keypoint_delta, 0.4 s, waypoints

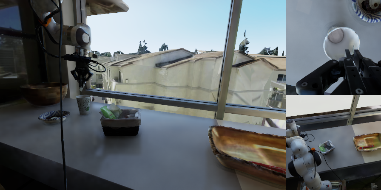R -376 144 862, -10 99 0, -99 -10 2, 12. Camera 333, 1 22 97, 100 -2 0

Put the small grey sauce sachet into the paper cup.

R500540494488500502512502501
